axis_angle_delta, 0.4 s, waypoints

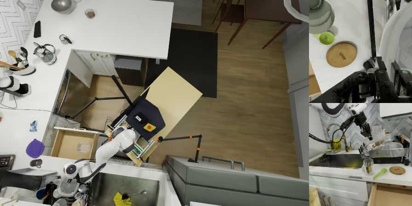R 543 -92 236, 46 -10 -88, 78 53 34, 11. Camera -145 292 1781, -21 -19 -96, -68 74 0

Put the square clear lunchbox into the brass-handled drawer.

position: -5.6 -15.5 -3.1; rotation: 0.63 0.75 0.20 6.9; gripper: 0.0
